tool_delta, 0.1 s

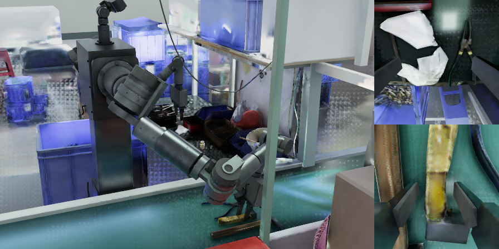R 198 848 1372, -24 96 -11, -38 1 92, 39. L -44 758 2219, 0 100 1, 34 1 -94, 80. Camera 871, 0 34 94, 100 0 0

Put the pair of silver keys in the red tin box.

R499498498500499501499
